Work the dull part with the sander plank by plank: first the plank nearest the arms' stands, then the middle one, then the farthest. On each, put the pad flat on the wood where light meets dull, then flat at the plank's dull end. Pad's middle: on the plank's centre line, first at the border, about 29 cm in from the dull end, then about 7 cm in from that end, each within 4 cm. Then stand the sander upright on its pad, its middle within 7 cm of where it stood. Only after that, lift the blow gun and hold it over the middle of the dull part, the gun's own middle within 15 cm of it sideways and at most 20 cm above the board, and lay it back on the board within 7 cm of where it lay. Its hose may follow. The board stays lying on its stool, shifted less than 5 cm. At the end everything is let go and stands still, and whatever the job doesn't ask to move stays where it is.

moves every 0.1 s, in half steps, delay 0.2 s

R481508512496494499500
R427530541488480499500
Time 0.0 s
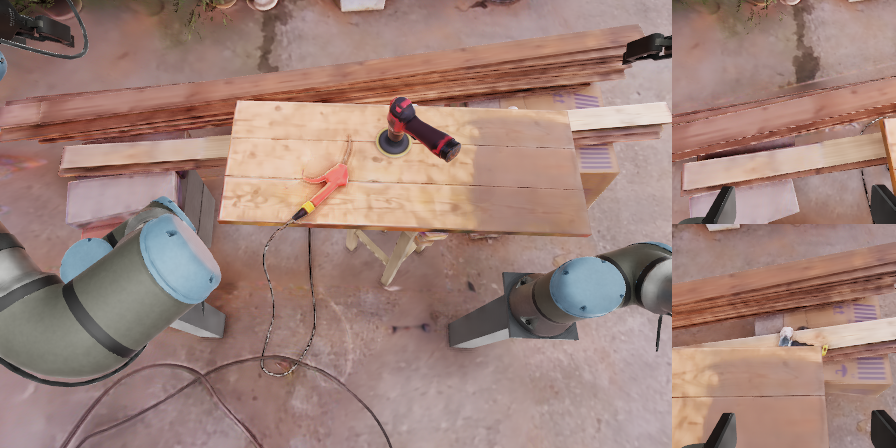C568 R641654393502587549600500497088 L363655404503587549600500494088

R351562574476462497500
R274594588467446493500
R216624573459434489500
R305586539473454492500
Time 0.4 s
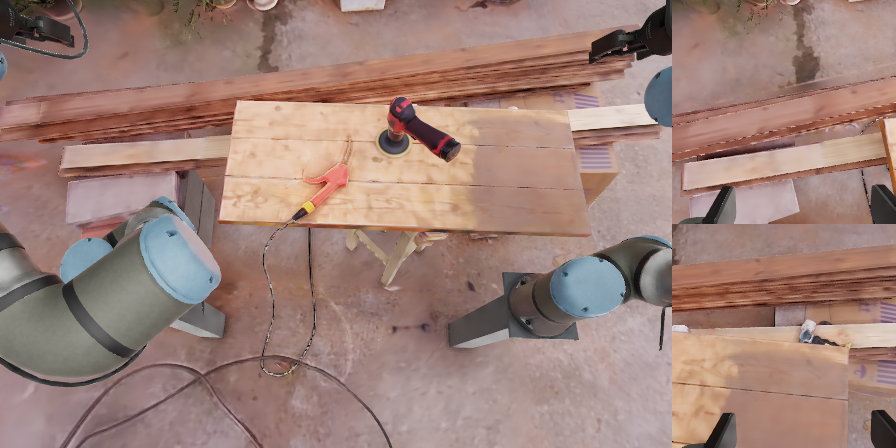C568 R624661401496592540599499512088 L363655404503587549600500494088

R295598510472454490500
R274616483470450485500
R299604481474456486500
R334594462478464487500
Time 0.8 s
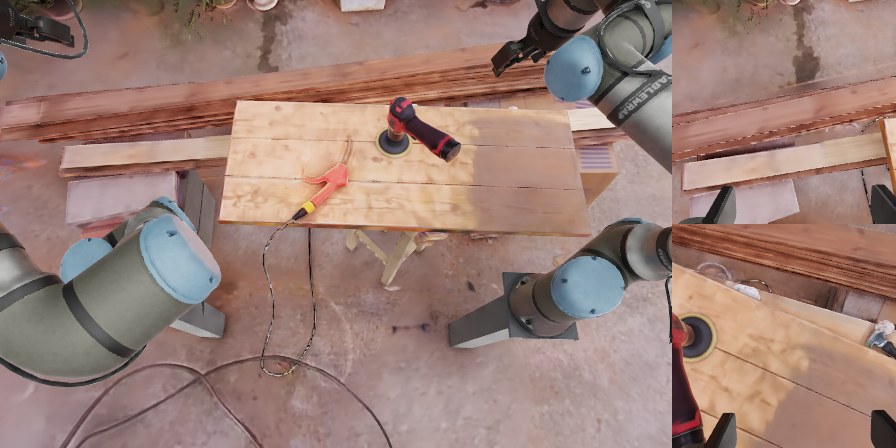C568 R583680408493598518590498544088 L363655404503587549600500494088

R357584452482468490500
R358588448482468490500
R440538475493486496500
R485508495
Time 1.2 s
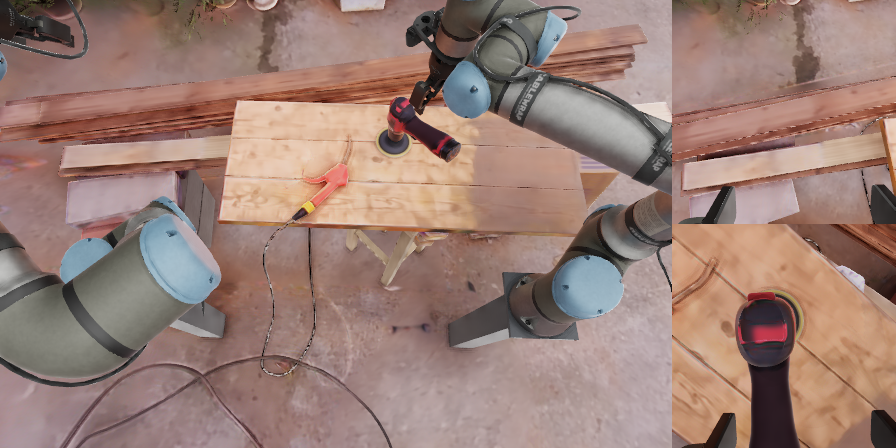C568 R549699400499600502575500566088 L363655404503587549600500494088

hold
hold
hold
R500512502500500500482
R499524504500500500482
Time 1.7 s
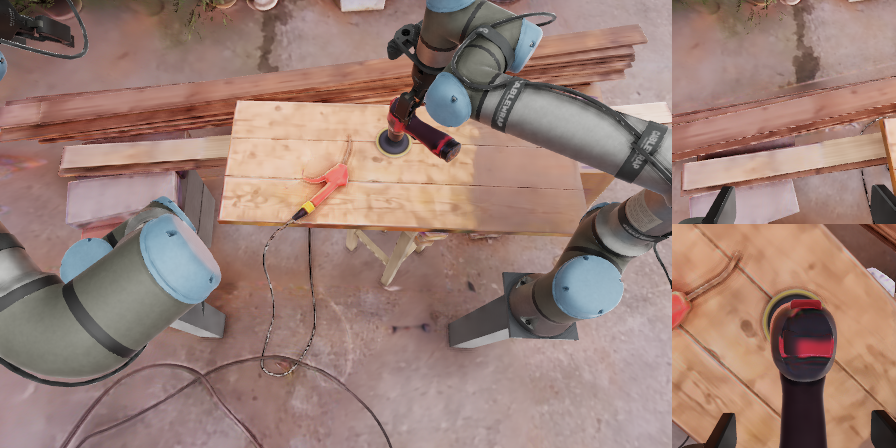C568 R545702399500600500573500568088 L363655404503587549600500494088

R499534506500500500483
R501534506
R501534506
R501534506
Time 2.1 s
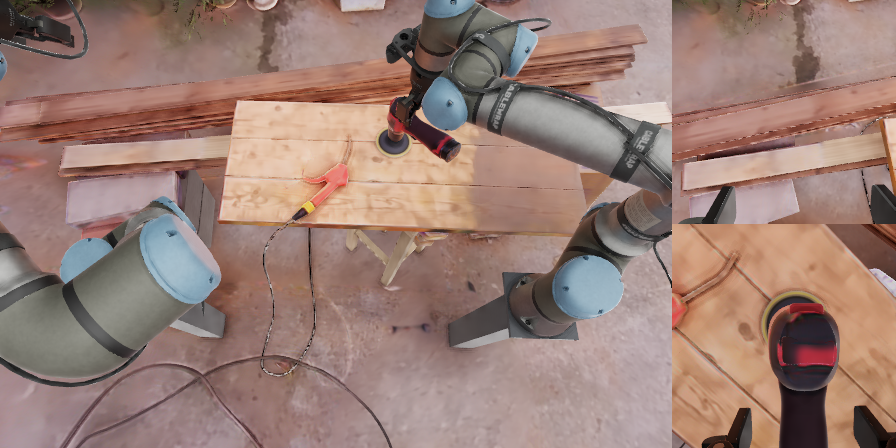C568 R544706399500600500573500568070 L363655404503587549600500494088

R501524504
R502522502
R502522500
R500528498
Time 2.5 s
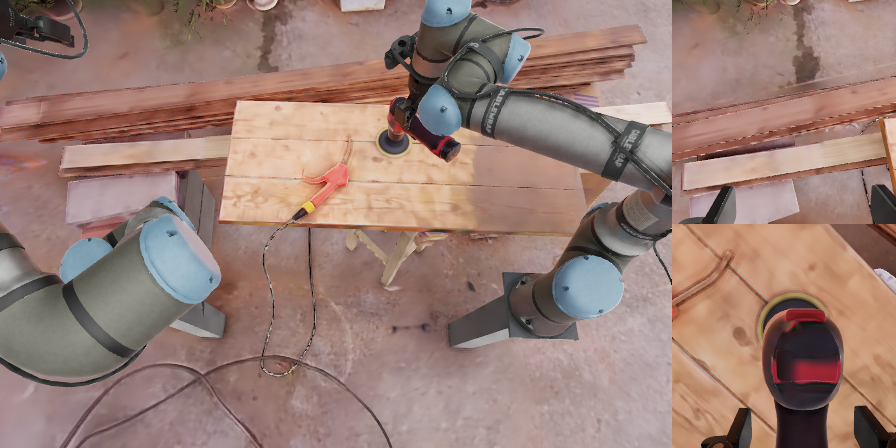C568 R544711400500600500573500568070 L363655404503587549600500494088

R500526498
R500524498
R500522500
R500520500
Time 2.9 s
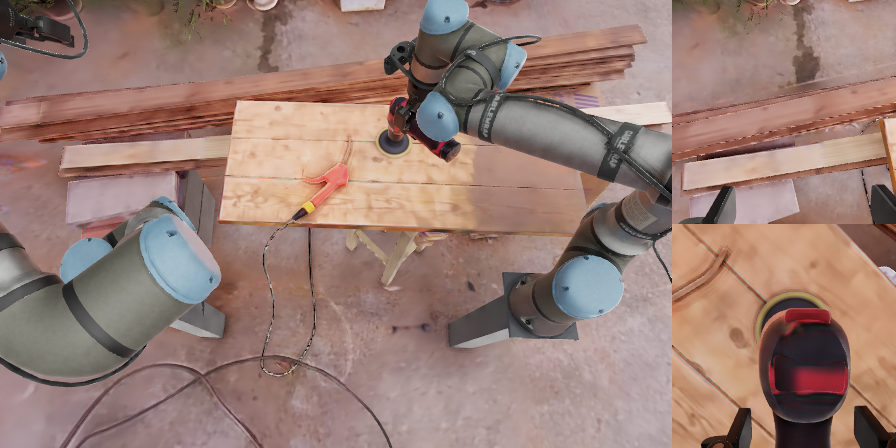C568 R544715400500600500573500568070 L363655404503587549600500494088

R500518500
R502516498
R502514498
R500512498
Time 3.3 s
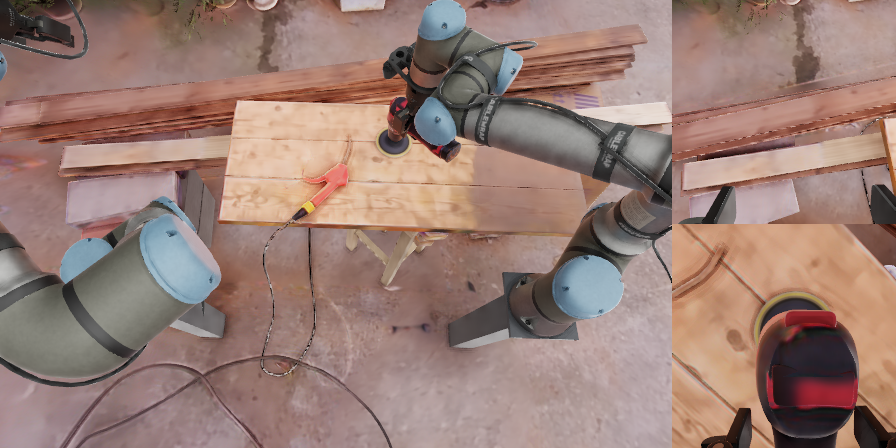C568 R544718400500600500573500568070 L363655404503587549600500494088

R500506500500500498460
R500504500500500498460
R502502500500500500460
R500500500500500500460
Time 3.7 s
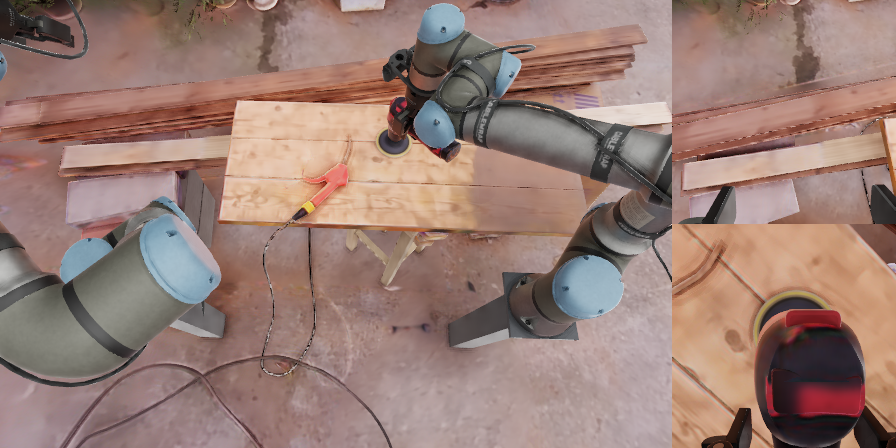C568 R544720400500600500573500568062 L363655404503587549600500494088

R500500500500500500460
R500500498500500500460
R500500500500500500460
hold
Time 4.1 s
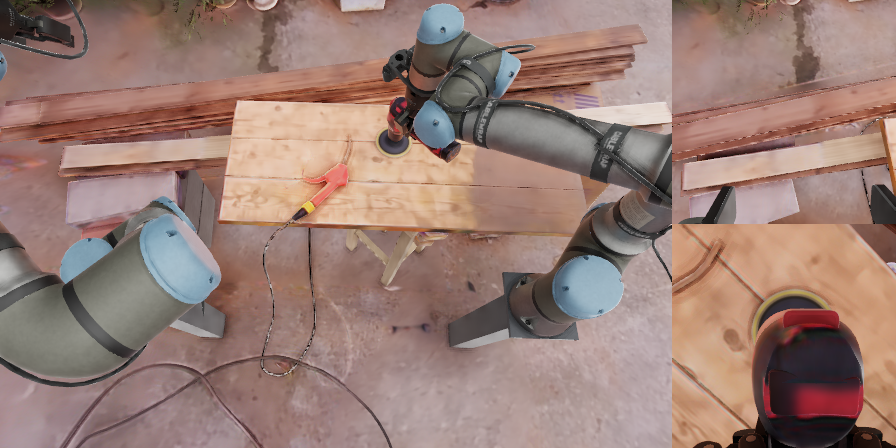C568 R545720400500600500573500568042 L363655404503587549600500494088

R500482500
R500464500
R498466500
R498482502
R498496500
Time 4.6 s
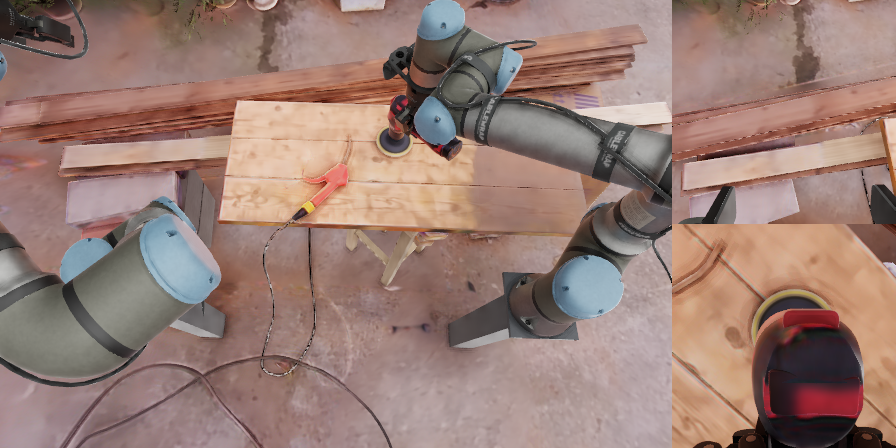C568 R545717400501600500573500568042 L363655404503587549600500494088

R500496502
R498496502
R500496502
hold
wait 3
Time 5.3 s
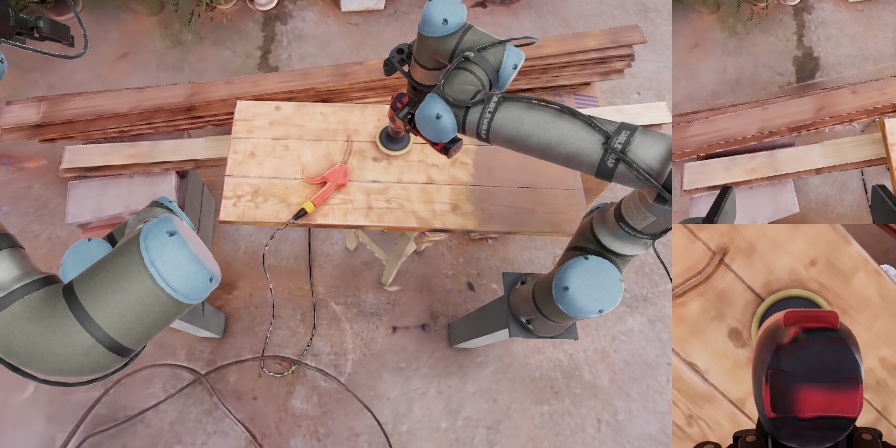C568 R545716400500600500573500568042 L363655404503587549600500494088

R508496493500496500490
R527488477500486500490
R557480453500474500490
R587474429500460500490
R611476412500450500490
R626484401500444500490
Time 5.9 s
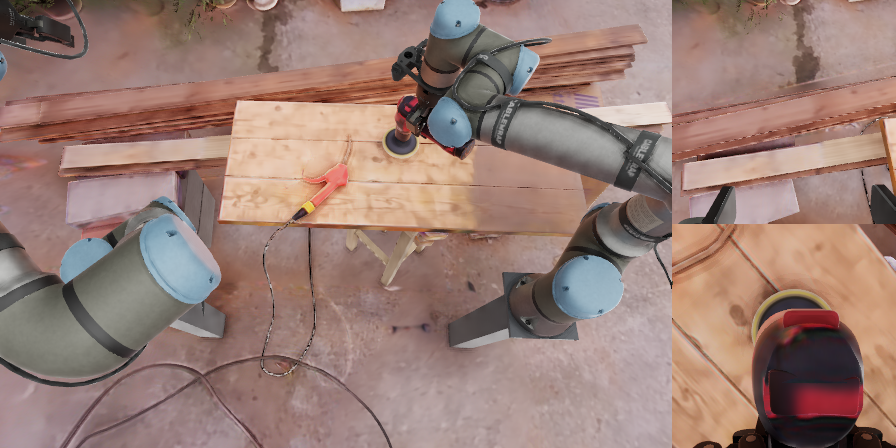C568 R551713395500600500565500576042 L363655404503587549600500494088

R636498395500440500490
R634512394500438500490
R628524401500440500490
R613534412500446498490
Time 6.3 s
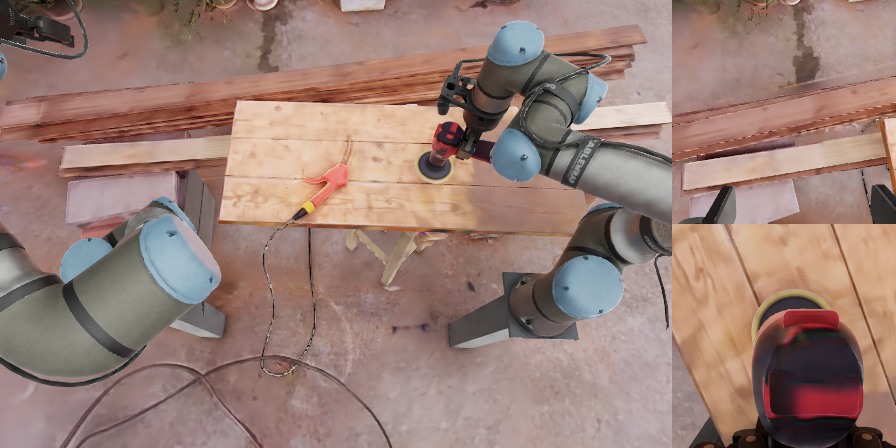C568 R574710377500600500534500594042 L363655404503587549600500494088

R596538427500454498490
R571536446500464498490
R544526467498476500490
R519514486498490500490
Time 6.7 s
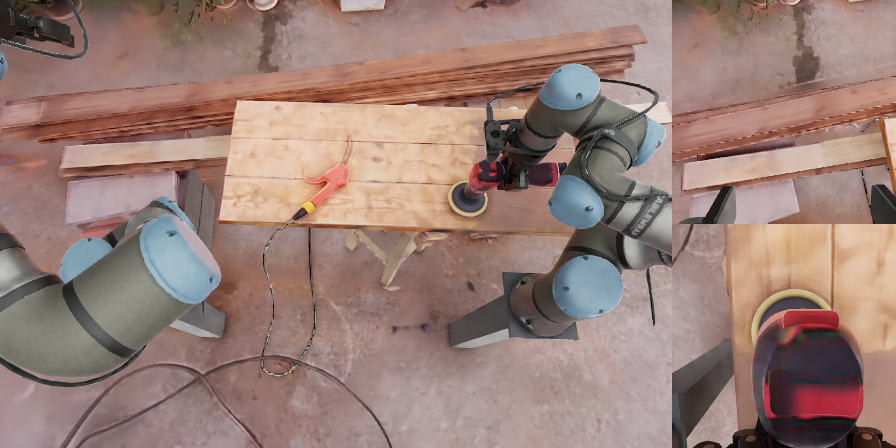C568 R594716362500600500502500600042 L363655404503587549600500494088

R507506495
hold
hold
hold
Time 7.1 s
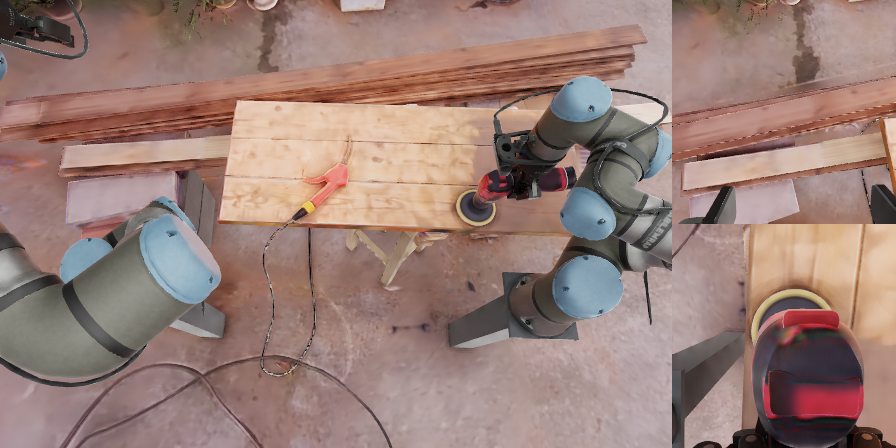C568 R598718359500600500494500600042 L363655404503587549600500494088

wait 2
R500504500
R500504500
hold
R500504500
R500504500
R500504500
R498504500
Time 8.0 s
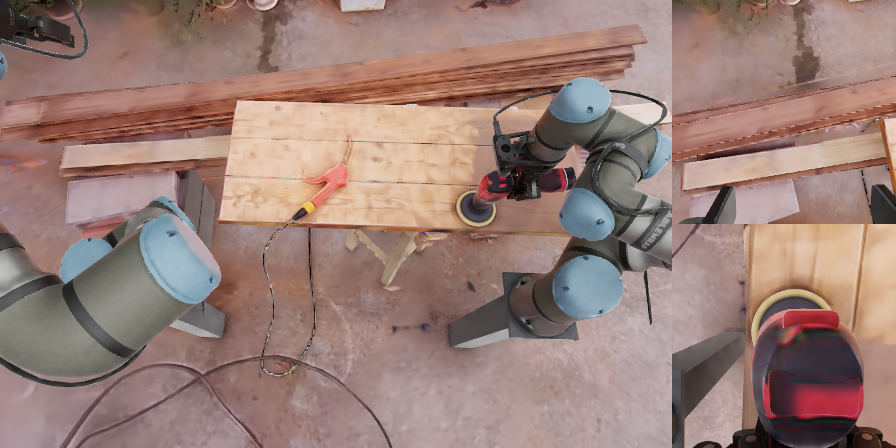C568 R598719359500600500495500600042 L363655404503587549600500494088

R500506500
R500504500
R500504500
R498504500
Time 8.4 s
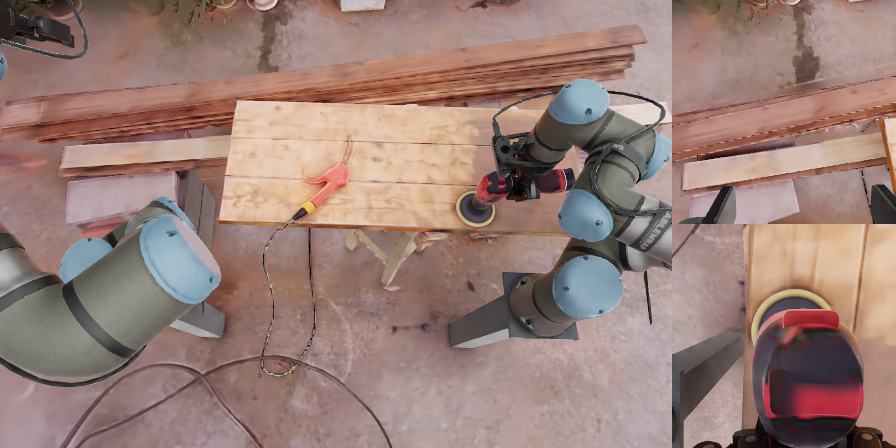C568 R598720359500600500495500600042 L363655404503587549600500494088

hold
R500504500
R500504500
R500500500
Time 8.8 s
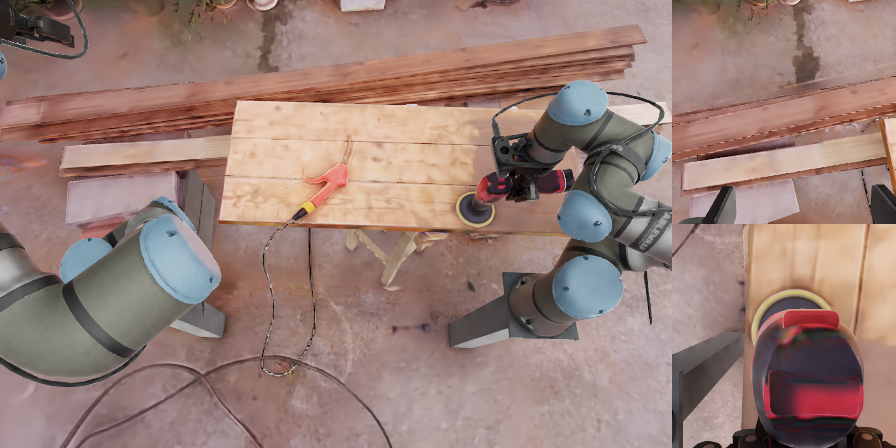C568 R598720359500600500495500600042 L363655404503587549600500494088

hold
R502498498
hold
R500494500
R498488502
R498490502
R500494500
hold
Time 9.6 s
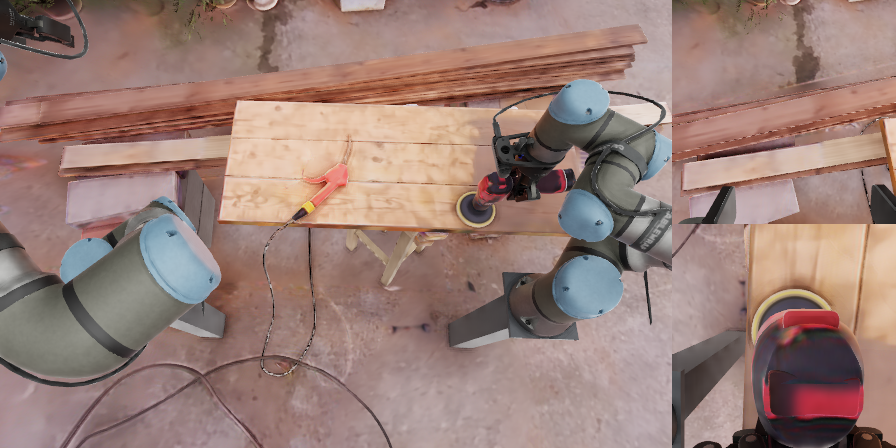C568 R598719358500600499495501600042 L363655404503587549600500494088

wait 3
R505498503
R526500512
R555500522
R584500529
R607500525
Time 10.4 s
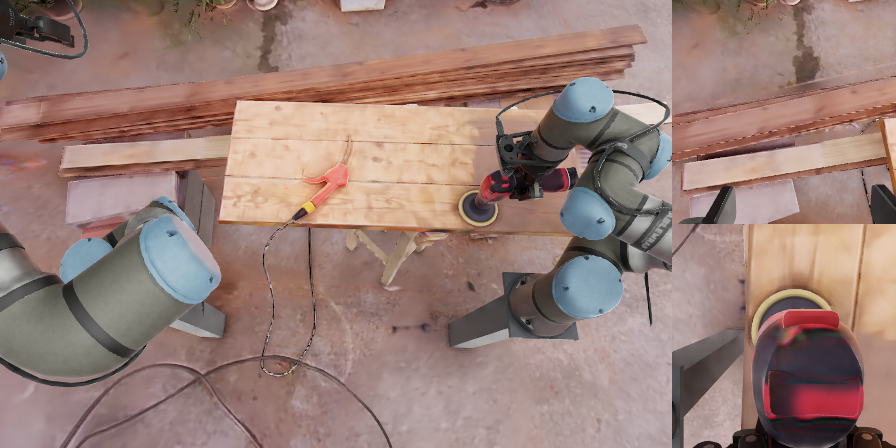C568 R601719360500600500495500600042 L363655404503587549600500494088

R625500519
R635500509
R640500496
R635500482
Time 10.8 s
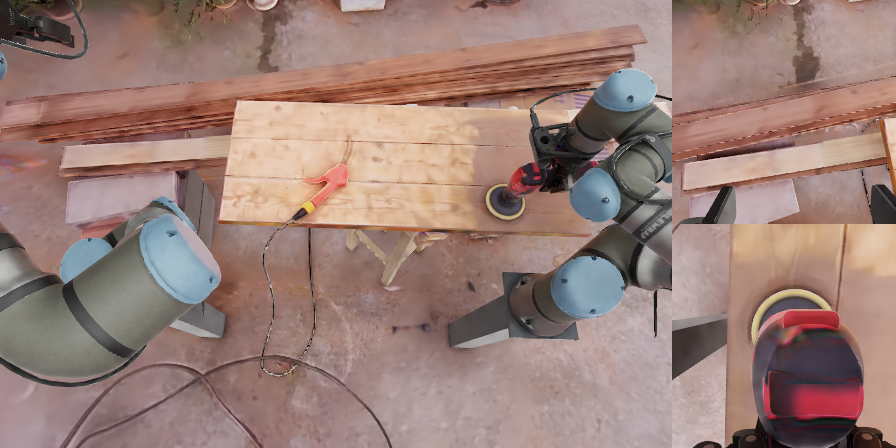C568 R621719364500600500495500600042 L363655404503587549600500494088

R622500474
R603502469
R578502470
R547502480
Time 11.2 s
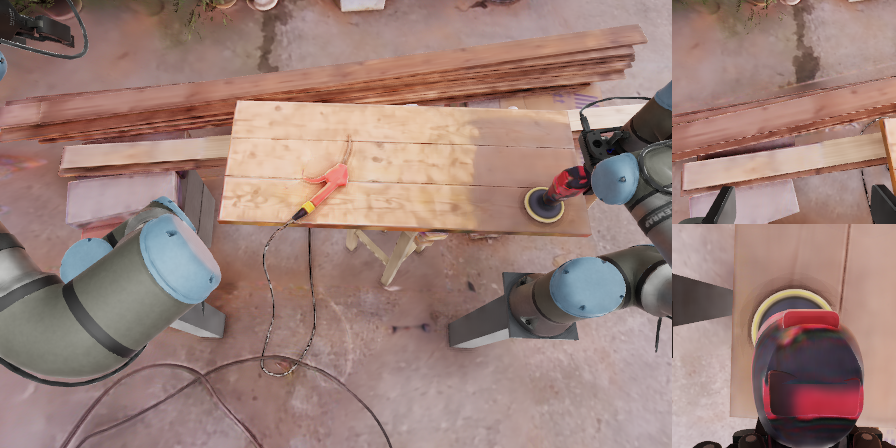C568 R645719361500600500495500600042 L363655404503587549600500494088

R521500490
R505500497
hold
hold
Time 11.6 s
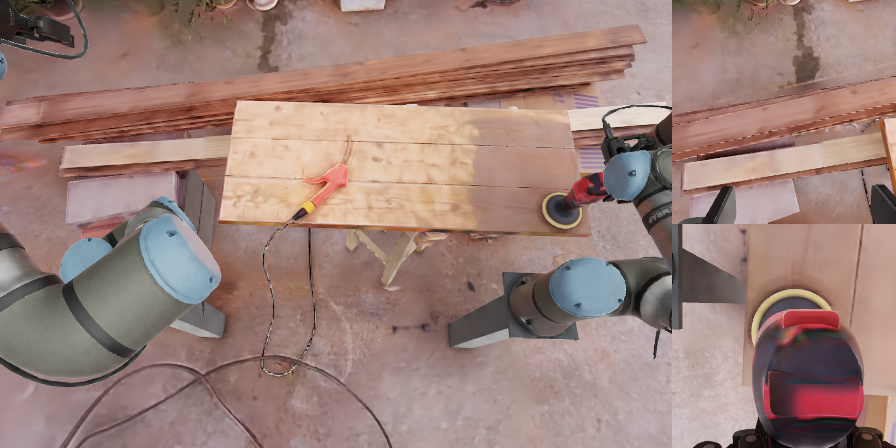C568 R653719357500600500495500600042 L363655404503587549600500494088

hold
R500504500
R500506500
R500504500
R500504500
R500504500
R500504500
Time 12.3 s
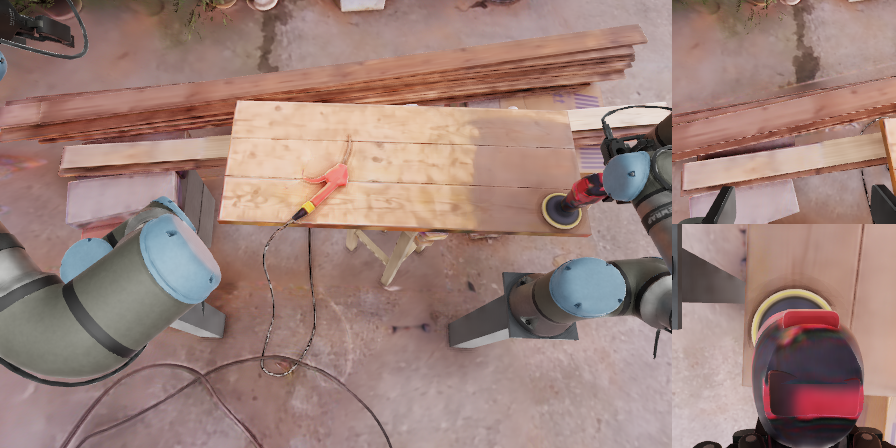C568 R653719357500600500495500600042 L363655404503587549600500494088

R500506500
R500506500
R500506500
R500504500
R500506500
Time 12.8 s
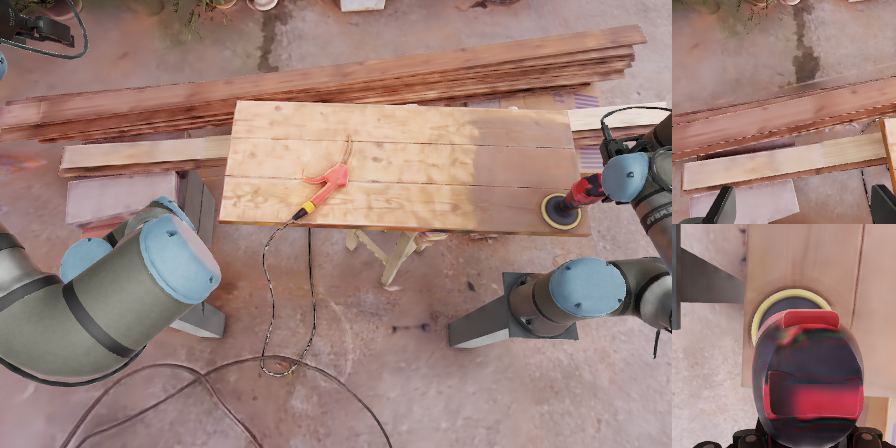C568 R653720357500600500495500600042 L363655404503587549600500494088

R500504500
R500500500
hold
R500498498
hold
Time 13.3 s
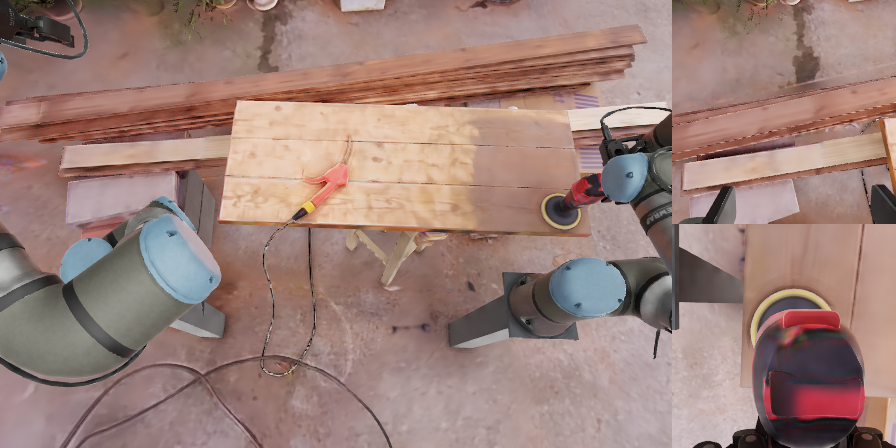C568 R653720357500600500495500600042 L363655404503587549600500494088

R500486500
R500476502
R500478502
R500490500
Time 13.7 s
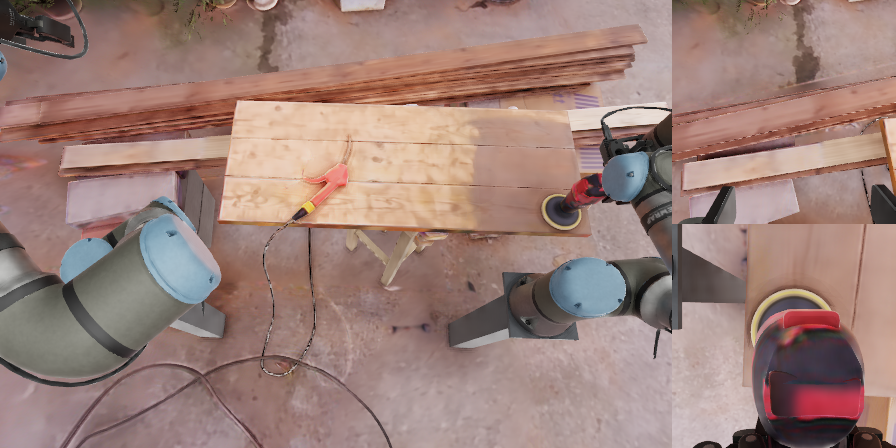C568 R653719357500600499495501600042 L363655404503587549600500494088

hold
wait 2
R491498514
R461496547
R419494591
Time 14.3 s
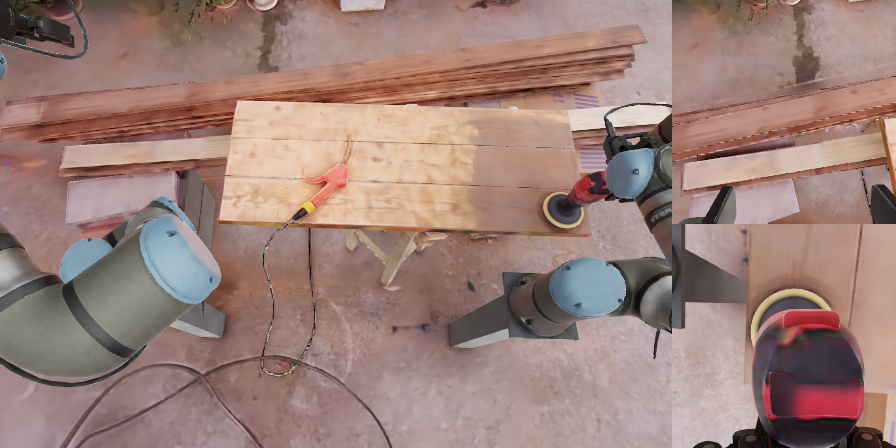C568 R653717357500600500495500600042 L363655404503587549600500494088

R372494619
R331500627
R305508615
R300514591
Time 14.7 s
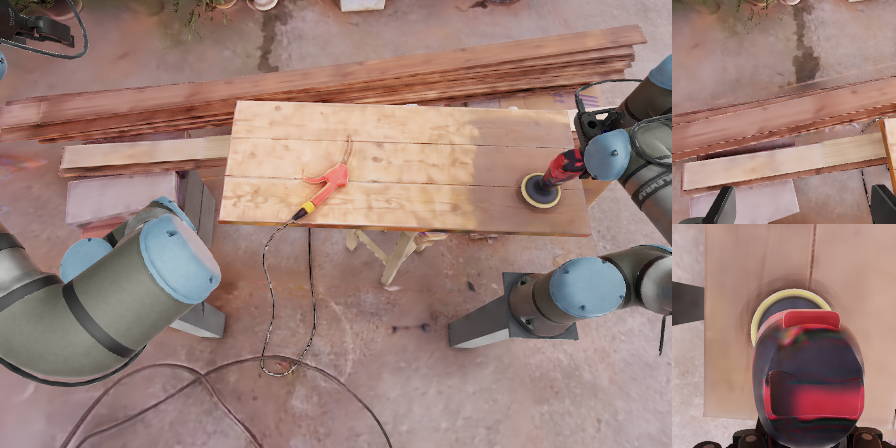C568 R637716374500600500495500600042 L363655404503587549600500494088

R327516560
R381514531
R446508511
R487502503
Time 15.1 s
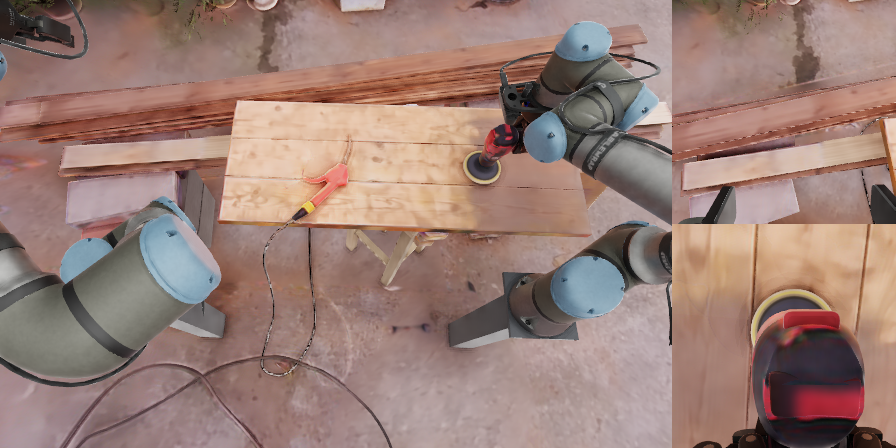C568 R603718389500600500494500600042 L363655404503587549600500494088

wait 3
R500502500
R500504500
R500504500
R500506500
R500506498
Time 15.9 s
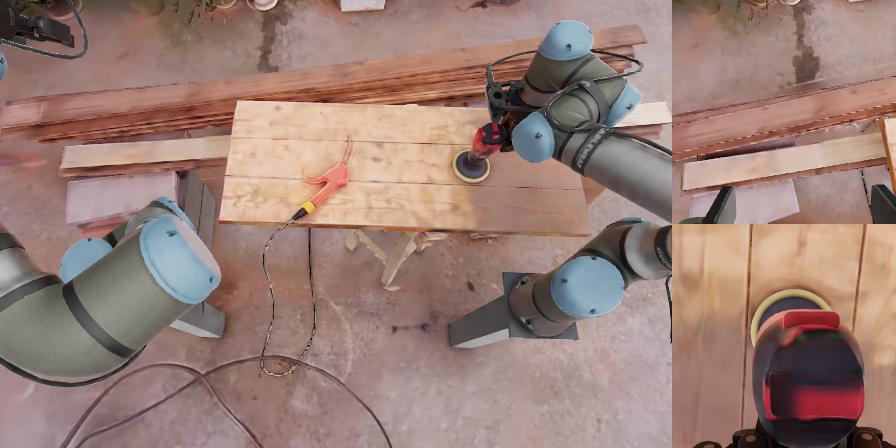C568 R599719390500600500495500600042 L363655404503587549600500494088

R500506498
R500506498
R500506500
R500506498
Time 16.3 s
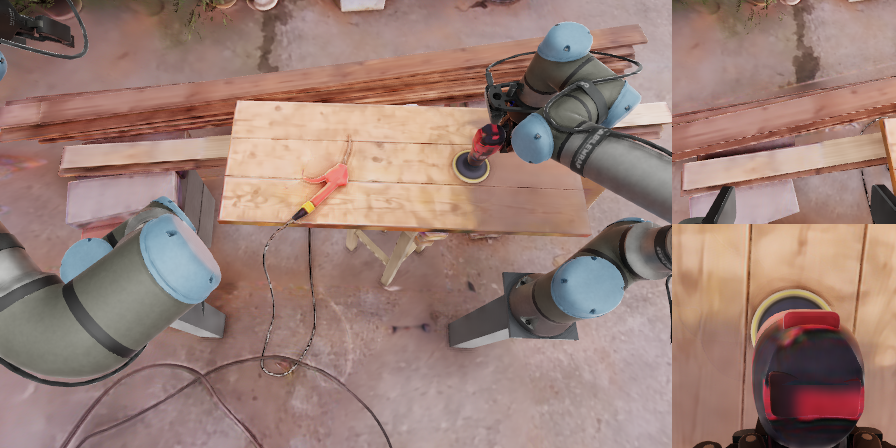C568 R599720390500600500495500600042 L363655404503587549600500494088

R500506498
R500506498
R500500500
hold
R500498498
hold
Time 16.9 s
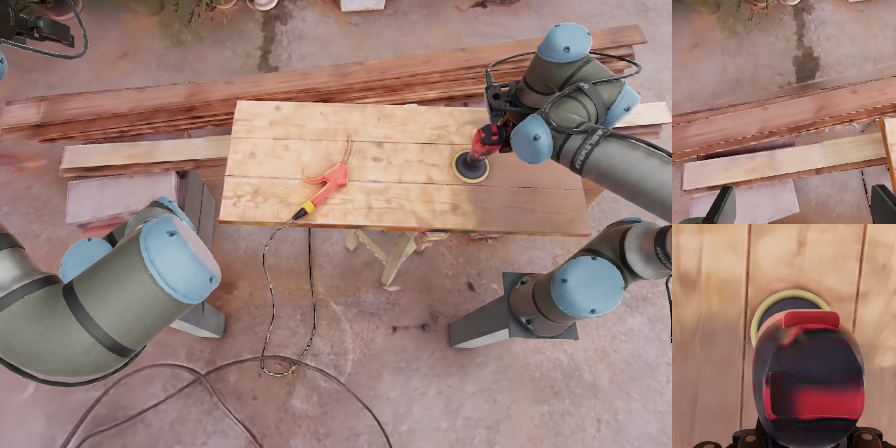C568 R599720390500600500495500600042 L363655404503587549600500494088

R500494498
R500490500
R500490500
R500496500
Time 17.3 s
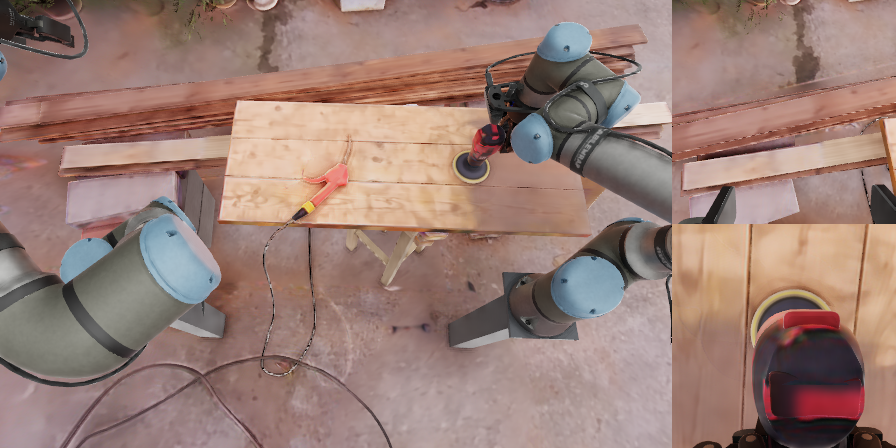C568 R599720390500600499495501600042 L363655404503587549600500494088

hold
hold
R513498505
R554500514
R610500522
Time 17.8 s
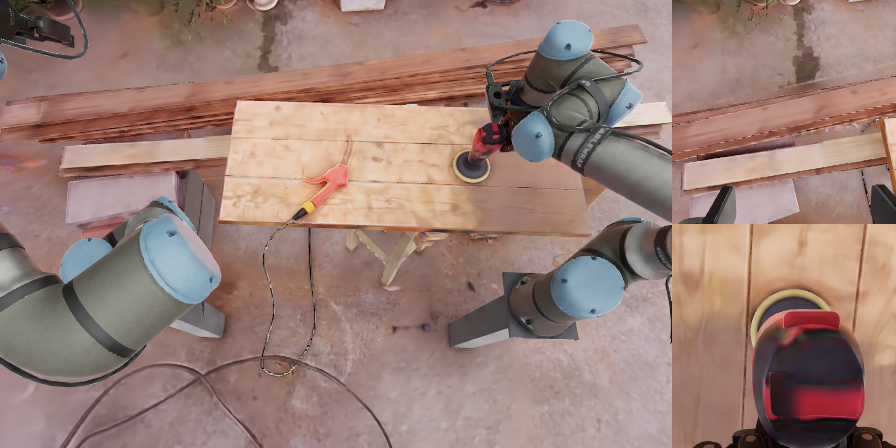C568 R599719390500600499495501600042 L363655404503587549600500494088

R659500521
R689502507
R695502489
R681502476
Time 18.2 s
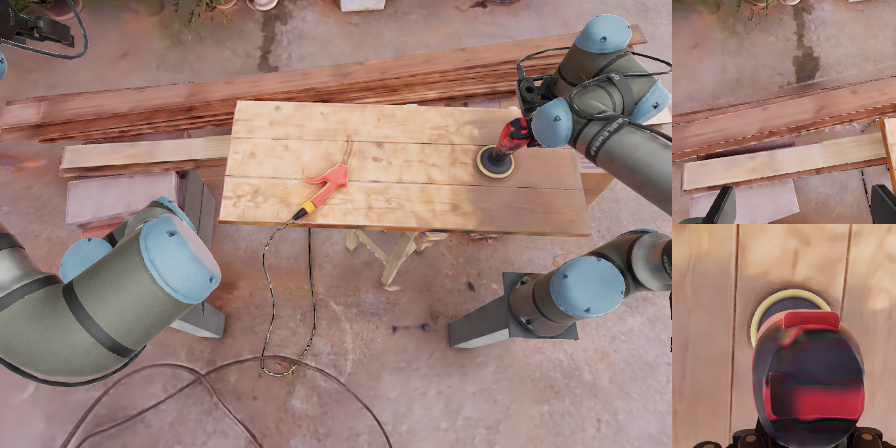C568 R620719393500600500495500600042 L363655404503587549600500494088

R648500469
R596502474
R542502487
R509502496
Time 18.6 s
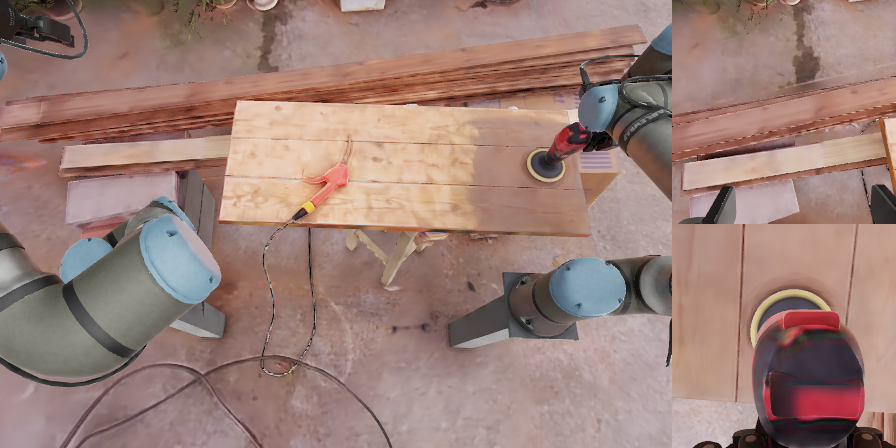C568 R651719390500600500495500600042 L363655404503587549600500494088

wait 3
R500502500
R500504500
hold
R500504500
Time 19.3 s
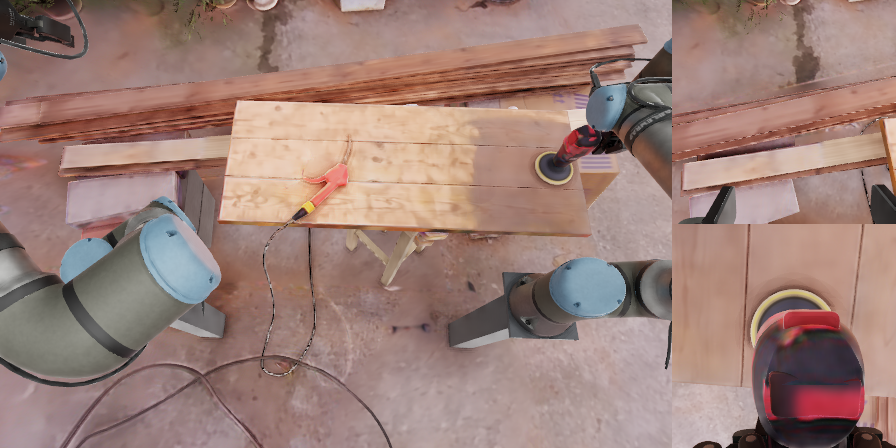C568 R654719388500600500495500600042 L363655404503587549600500494088

R500504500
R500504500
R500506500
R500506500
R500506500
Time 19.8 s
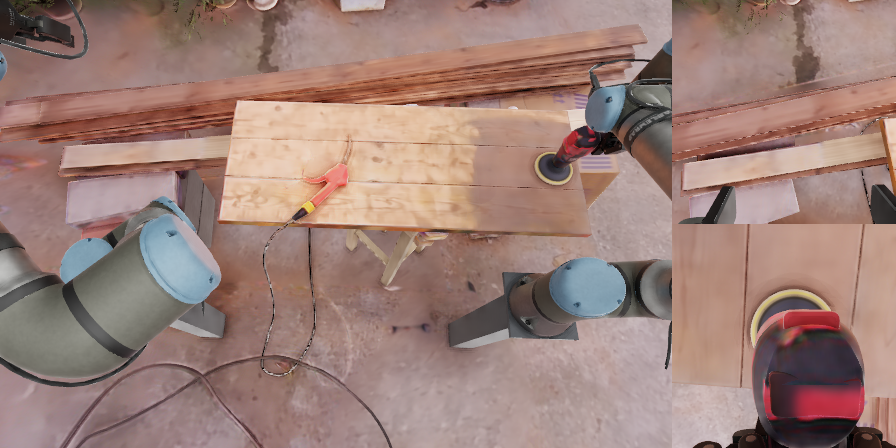C568 R654720388500600500495500600042 L363655404503587549600500494088

R500504500
R500506500
R500504500
R500500500
R500500500
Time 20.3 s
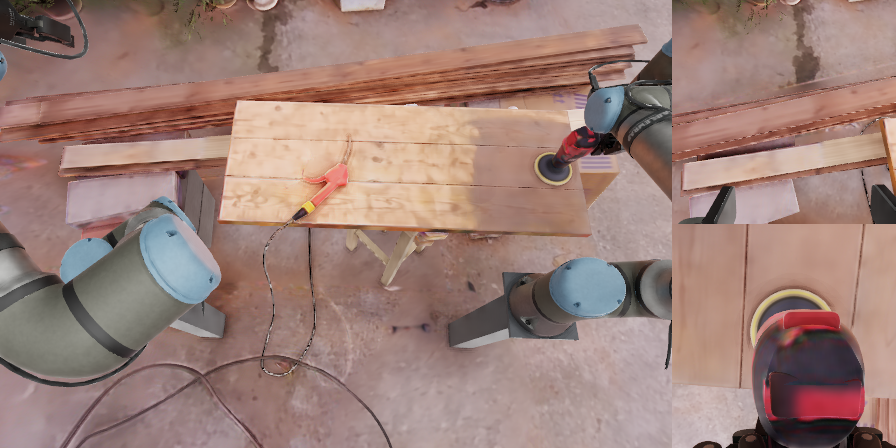C568 R654720389500600500495500600042 L363655404503587549600500494088

R500498500
hold
R500486500
R500476500
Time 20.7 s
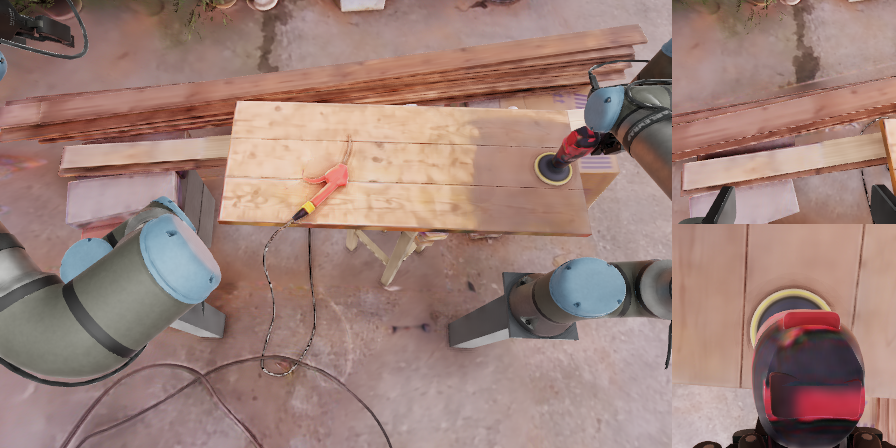C568 R654720389500600500495500600042 L363655404503587549600500494088

R500478502
R500490502
hold
hold
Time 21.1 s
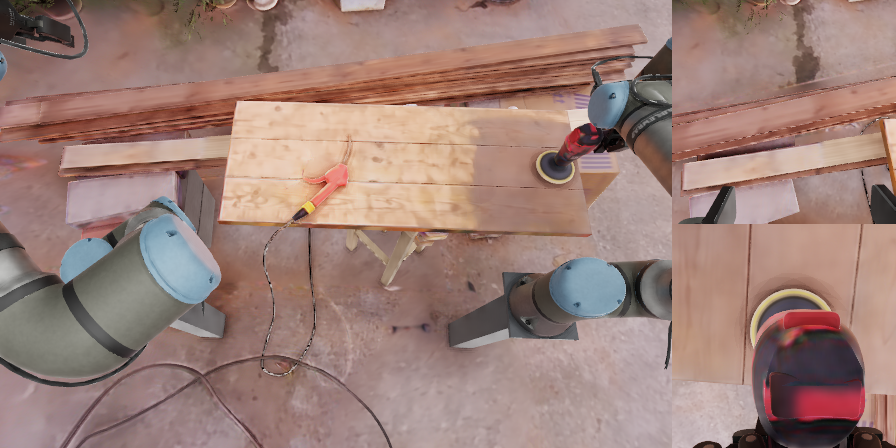C568 R654717389500600499495501600042 L363655404503587549600500494088

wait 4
R482498518
R433496565
R359496621
R292502653
R256510643
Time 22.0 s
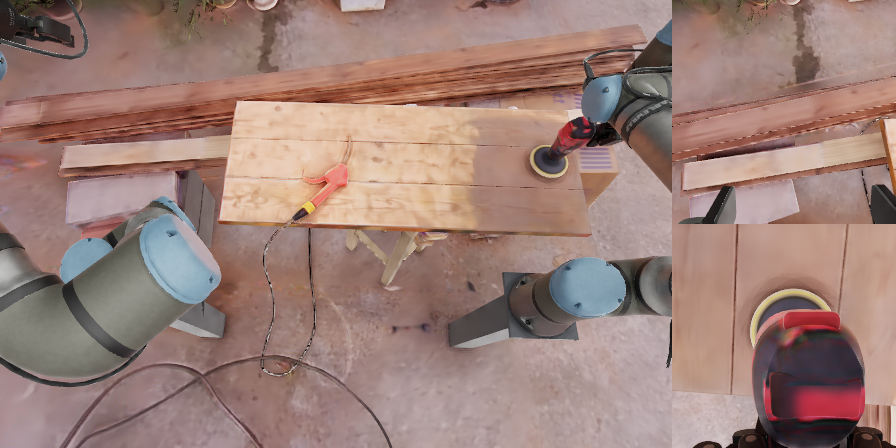C568 R647717396500600499495501600042 L363655404503587549600500494088

R265518608
R331516561
R419510525
R481502504
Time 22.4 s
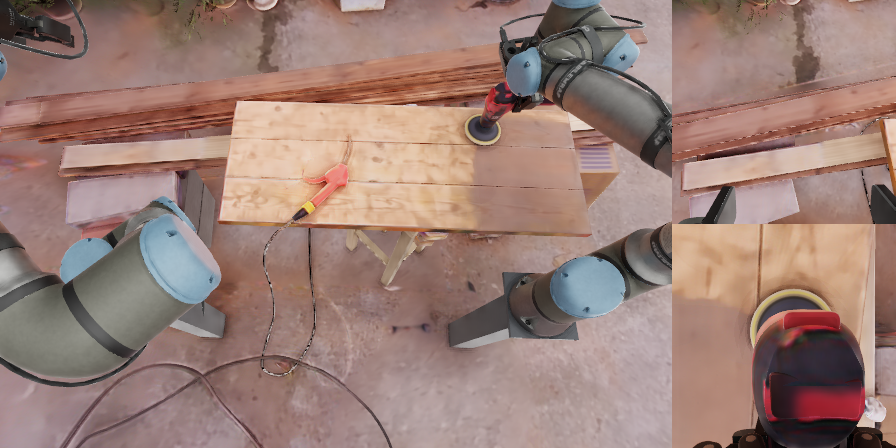C568 R606718419500600500495500600042 L363655404503587549600500494088

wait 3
R500502500
R500504500
hold
R500504500
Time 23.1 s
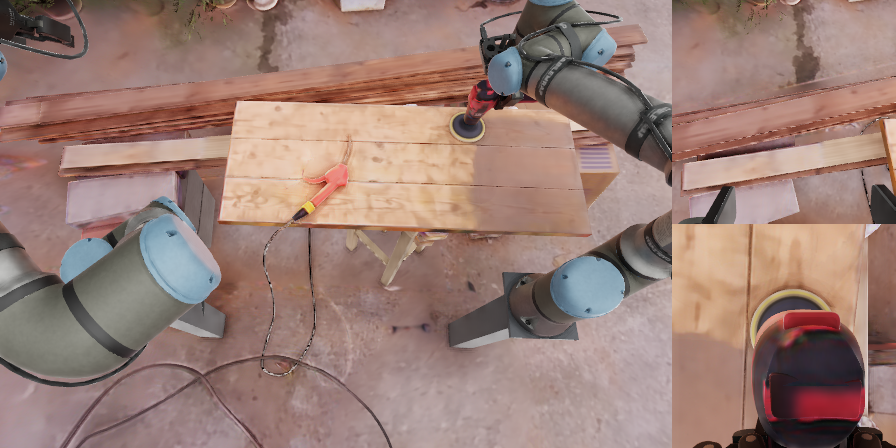C568 R600719421500600500495500600042 L363655404503587549600500494088

R500506500
R500506500
R500506500
R500506500
R500504500
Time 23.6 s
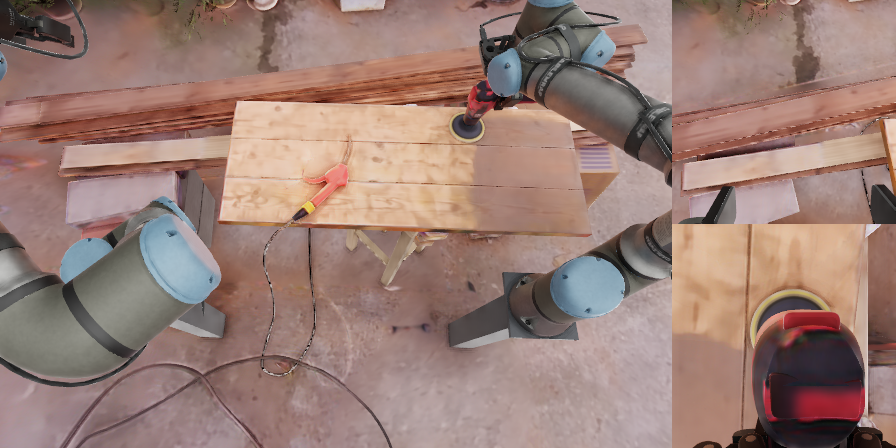C568 R600720421500600500495500600042 L363655404503587549600500494088

R500506498
R500500500
hold
R500498498
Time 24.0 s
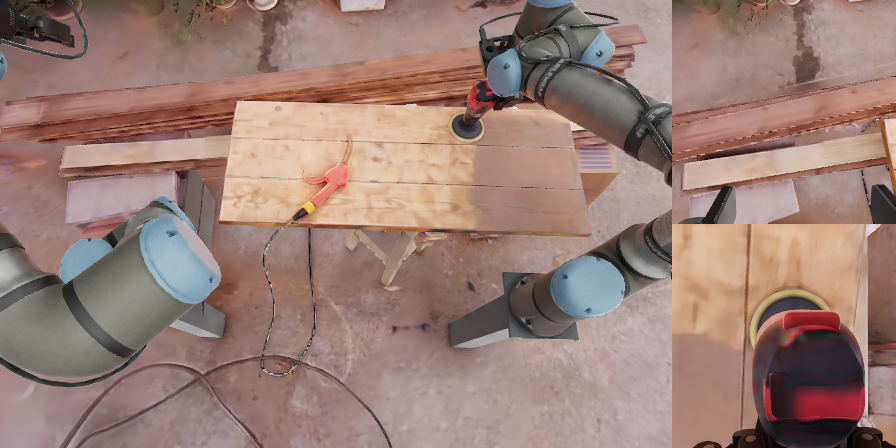C568 R600720421500600500495500600042 L363655404503587549600500494088

hold
R500494500
R500490500
R500490500
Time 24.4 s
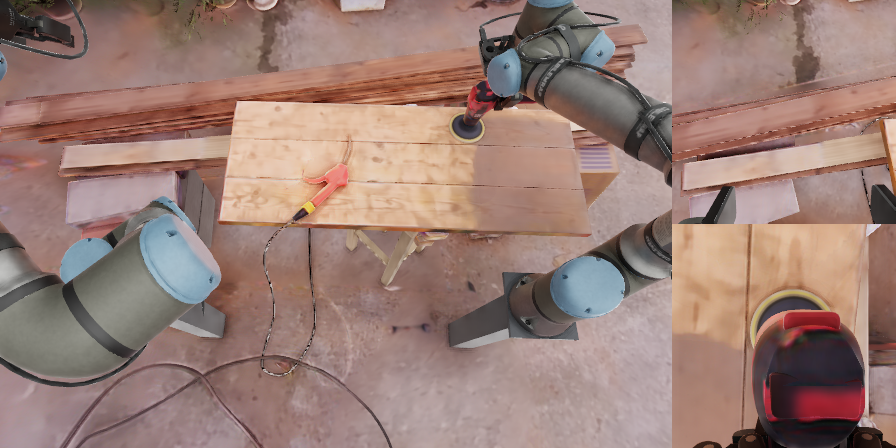C568 R600720421500600500495500600042 L363655404503587549600500494088

R500494500
hold
hold
hold
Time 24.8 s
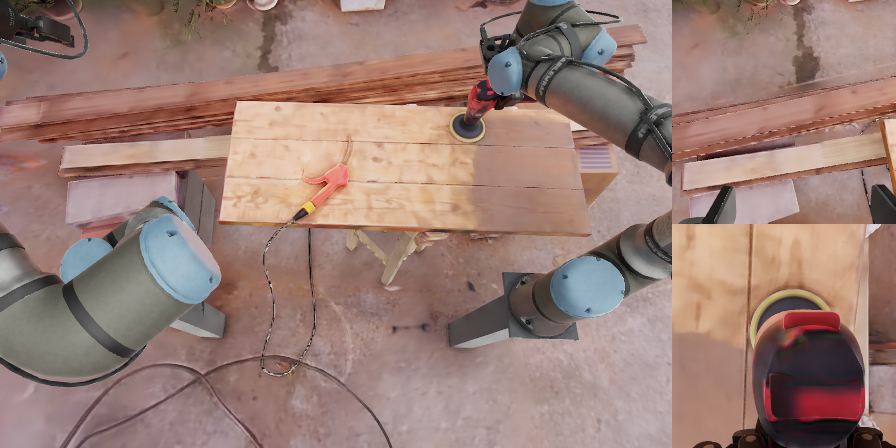C568 R600719421500600499495501600042 L363655404503587549600500494088

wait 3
R523500505
R587500515
R668500518
R727502509
R744502490
R717504474
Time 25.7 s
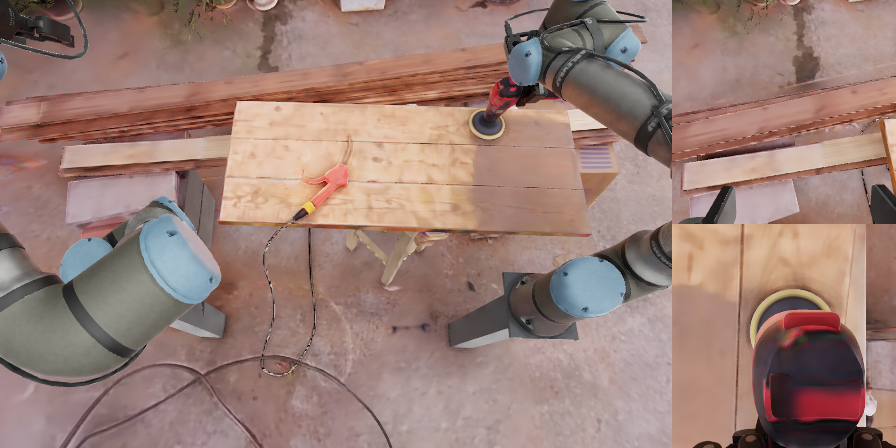C568 R619719423500600500494500600042 L363655404503587549600500494088

R647504473
R567504484
R515502495
hold
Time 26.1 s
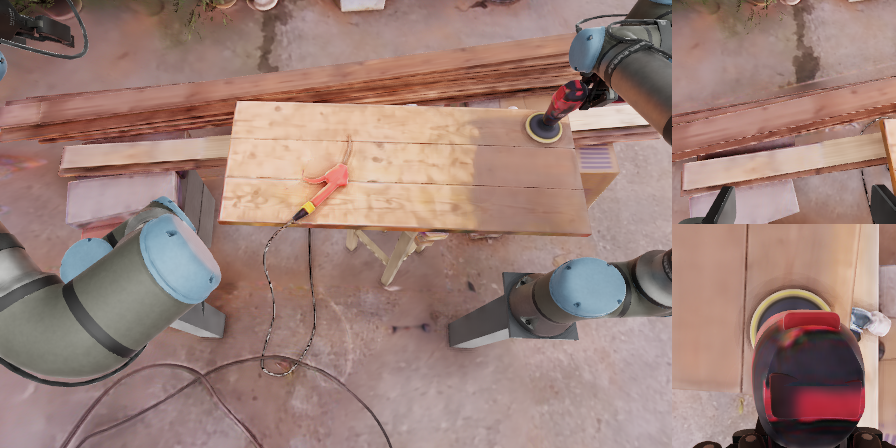C568 R654719420500600500495500600042 L363655404503587549600500494088

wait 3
R500504498
R500506498
R500506500
R500506500
R500506500
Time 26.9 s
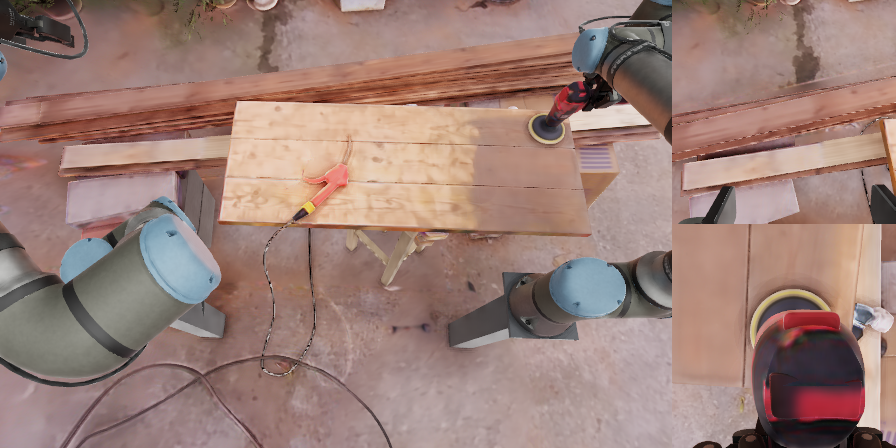C568 R655719420500600500495500600042 L363655404503587549600500494088

R500504500
R500504500
R500506500
R500506500
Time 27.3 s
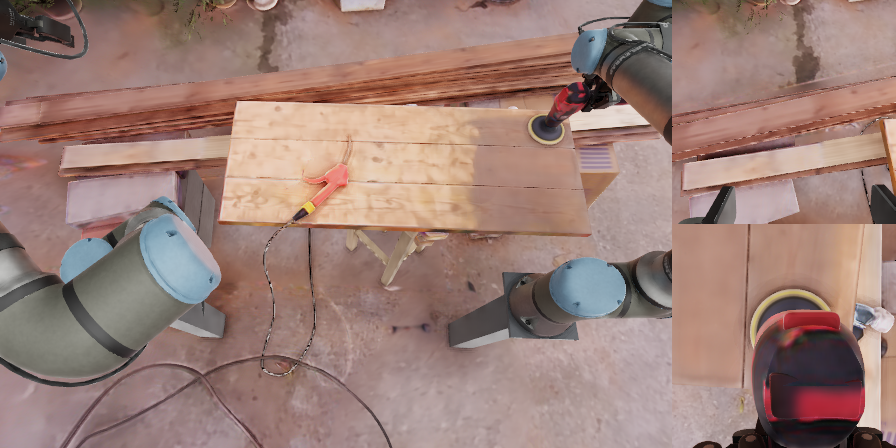C568 R655720420500600500495500600042 L363655404503587549600500494088

R500506500
R500506500
R500500500
hold
